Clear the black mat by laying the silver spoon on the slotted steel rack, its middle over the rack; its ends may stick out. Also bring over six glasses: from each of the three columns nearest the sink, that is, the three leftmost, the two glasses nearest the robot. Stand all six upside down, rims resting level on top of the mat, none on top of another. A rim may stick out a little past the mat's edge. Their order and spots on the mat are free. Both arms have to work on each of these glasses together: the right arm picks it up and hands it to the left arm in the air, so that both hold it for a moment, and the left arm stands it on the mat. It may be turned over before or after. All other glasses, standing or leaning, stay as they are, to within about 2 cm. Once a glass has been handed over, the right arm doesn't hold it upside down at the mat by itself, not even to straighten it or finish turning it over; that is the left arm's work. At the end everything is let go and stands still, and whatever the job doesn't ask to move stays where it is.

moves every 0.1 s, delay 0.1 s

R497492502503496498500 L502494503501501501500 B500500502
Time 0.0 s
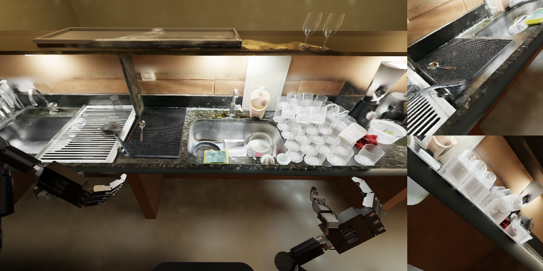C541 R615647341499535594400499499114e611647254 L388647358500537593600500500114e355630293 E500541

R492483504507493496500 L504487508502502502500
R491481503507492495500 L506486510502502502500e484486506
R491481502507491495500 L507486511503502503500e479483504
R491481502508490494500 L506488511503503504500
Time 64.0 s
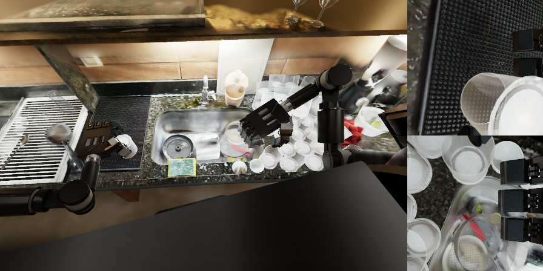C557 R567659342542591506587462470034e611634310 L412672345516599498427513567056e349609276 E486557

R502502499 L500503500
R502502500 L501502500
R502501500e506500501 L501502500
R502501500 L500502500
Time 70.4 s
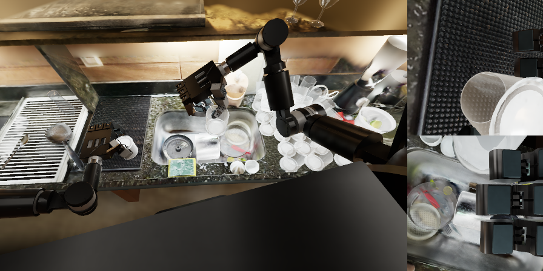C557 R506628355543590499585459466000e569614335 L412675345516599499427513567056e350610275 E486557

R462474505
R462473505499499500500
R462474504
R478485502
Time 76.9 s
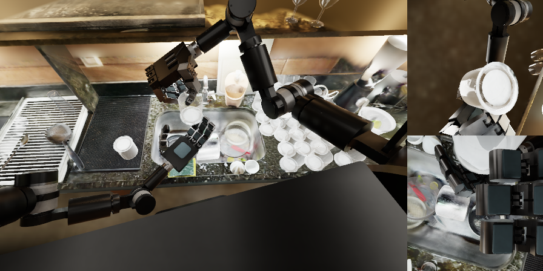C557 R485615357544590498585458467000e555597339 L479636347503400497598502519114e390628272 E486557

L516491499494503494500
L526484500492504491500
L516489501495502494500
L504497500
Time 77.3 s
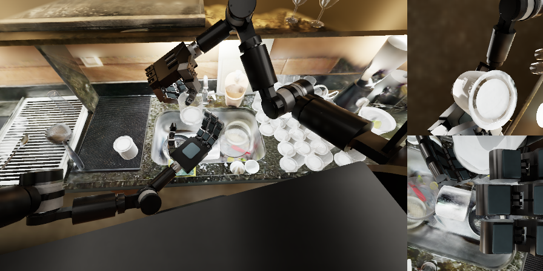C557 R485615357544590498585458467000e555597339 L487632346492401508599493514114e394627272 E486557

hold
hold
hold
L496491501501500501500
L493482502502500502500
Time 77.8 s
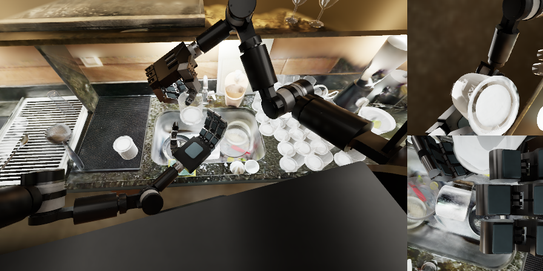C557 R485615357544590498585458467000e555597339 L488631346491401508599492514114e394627272 E486557

L494480502501500502500
L497479501501500502500
L498479501
L499479501
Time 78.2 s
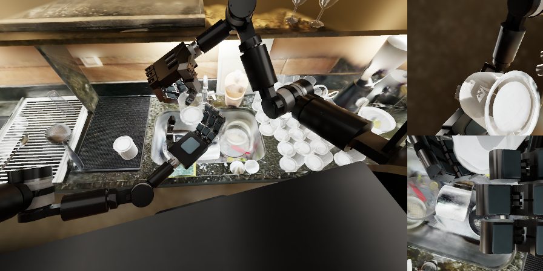C557 R485615357544590498585458467000e555597339 L486622347495400505599496514114e388626274 E486557

L501487501499500500460
L502496501499500500460
L503497501500500499486
L504497501500500499480
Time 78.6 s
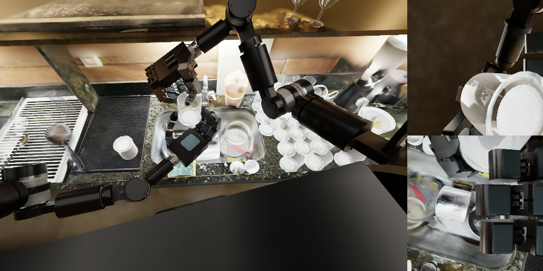C557 R485615357544590498585458467000e555597340 L486618347495400506599496514067e386625275 E486557

L504497501
L504496501
L502498500
hold
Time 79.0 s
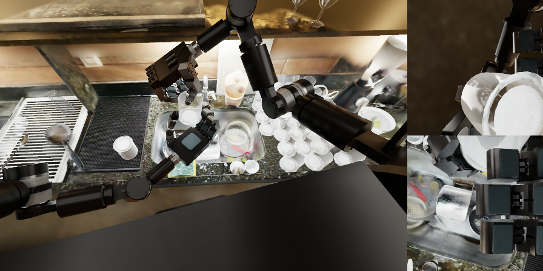C557 R485615358544590498585458467000e555597340 L487617348495400507599496514057e387625276 E486557

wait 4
R500499500500500500533
R500499500500500500533
R500499500500500500511
hold
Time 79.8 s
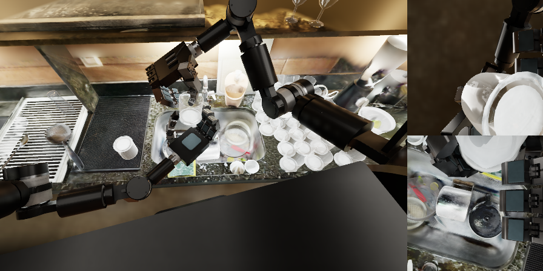C557 R485614358544590498585458467035e555597340 L488617348495400507599496514057e387625276 E486557

R500494500 L500506500
R500489500 L500511500
R500487500 L501512499
R500486500 L500514500
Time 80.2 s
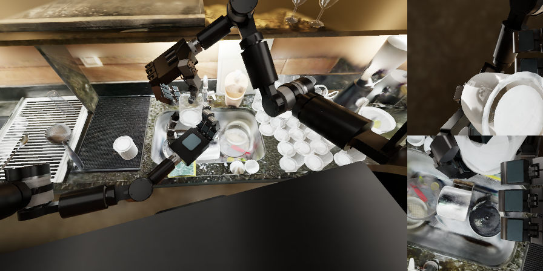C557 R485612358544590498585458467034e554595340 L488619348494400506599495514057e388626275 E486557

R500485500 L500514500
R500486500e485489493 L501512499
R505491498 L497507500504499505500
R511495496 L492502502508497509500
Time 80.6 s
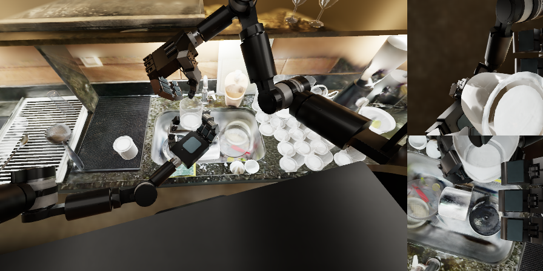C557 R485606358543590498585458467034e551592339 L488625348496400505599496514057e390626274 E486557

R513497497 L490501504508496509500
R513497498 L490501504507496509500
R513497497 L489501504507497509500
R513498497 L489501504507497509500
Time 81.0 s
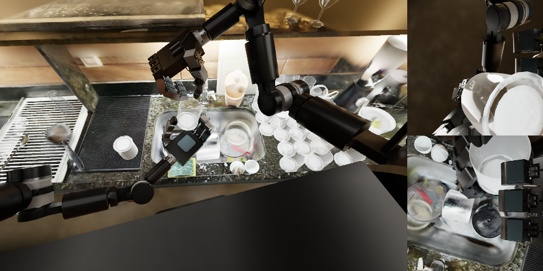C557 R491604356544590498585458467034e551593339 L484626349510401494598508519057e387626274 E486557

R513499497501499500500 L490501504507496509500
R513499498 L489501504507496509500
R513499498 L489501504507496509500
R513500497500499501500 L489501504507497510500
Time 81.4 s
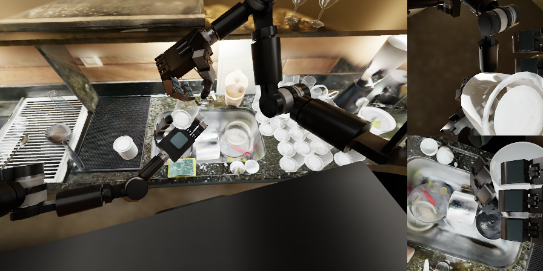C557 R496604355544590499585459468034e553595338 L480626350525404484594520526057e383625275 E486557

R513501497 L489501504507497510500
R513501497 L489501504506496509500
R513502497500499500500 L490501504506496510500
R513503497 L489501505506496510500
